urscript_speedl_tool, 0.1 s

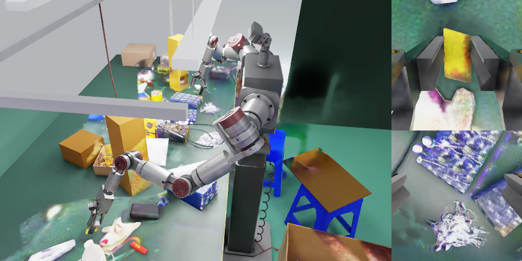R -1 954 1849, -30 95 2, -51 -18 84, 83. L -446 1098 876, -46 87 -18, -37 0 93, 26. Camera 1151, 0 56 83, 100 0 0

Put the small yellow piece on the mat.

speedl(in_tool([0.000, 0.000, 0.000, 0.00, 0.00, 0.00]), a=5) # right
rq_move(0) # right
speedl(in_tool([0.038, 0.068, -0.075, -0.26, 0.07, 0.02]), a=5) # left
rq_move(245) # left
